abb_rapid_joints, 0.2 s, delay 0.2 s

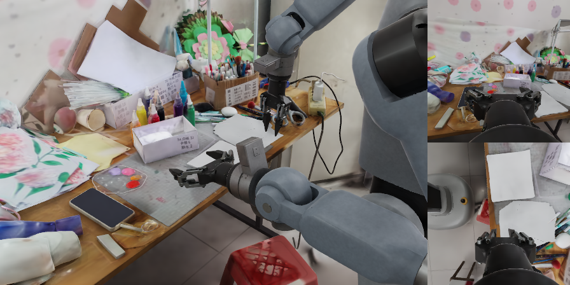R joints 42 54 -106 95 53 -37 -31, 452 -184 41, 2 4 -100, 100 -7 2, 34. L joints 98 -81 -34 -128 -8 14 6, 419 203 148, 95 -15 -27, -16 -99 0, 103. Camera -176 793 727, 56 -63 -54, -75 -66 0
T_ROB_R: MoveAbsJ [42.5,54.5,-106.4,95.2,53.5,-36.6,-30.6], vmax, fine, tool0;
T_ROB_R: g_MoveTo 34.3;
T_ROB_L: MoveAbsJ [98.1,-80.8,-34.1,-127.7,-8.3,14.1,6.5], vmax, fine, tool0;
T_ROB_L: g_MoveTo 103.2;

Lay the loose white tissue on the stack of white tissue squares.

T_ROB_R: MoveAbsJ [43.3,59.0,-110.1,92.5,55.0,-34.6,-31.1], vmax, fine, tool0;
T_ROB_R: g_MoveTo 33.7;
